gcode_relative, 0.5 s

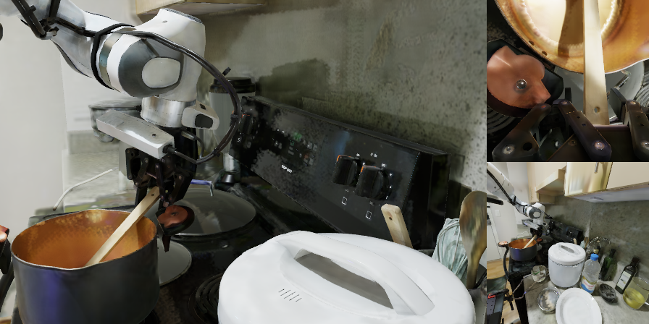R 470 431 195, -17 18 -97, -62 75 25, 50. Camera 369 -399 494, 31 92 -25, 95 -32 0

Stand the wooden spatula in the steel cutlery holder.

G91 G1 X0.2 Y-0.3 Z0.3 A0.0 B0.0 C0.0 S49.6
